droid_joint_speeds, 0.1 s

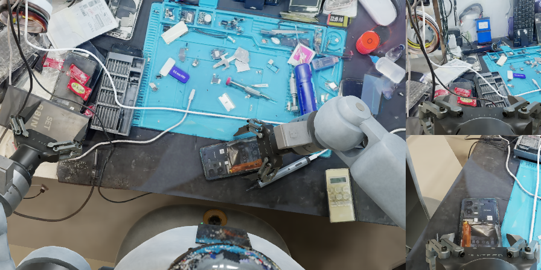R joints -35 42 -23 109 -2 -18 -66, 274 -36 12, -18 55 -81, 94 34 2, 91. L joints 109 -80 -73 -136 -13 33 44, 300 327 143, 78 -22 -58, -28 -96 -1, 103. Camera 125 26 1203, 15 2 -99, 13 -99 0

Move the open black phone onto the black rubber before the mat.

[-0.06, -0.03, 0.01, 0.06, -0.03, -0.04, 0.12, 0.44, 0.00, 0.00, 0.00, 0.00, 0.00, 0.00, 0.00, 0.00]
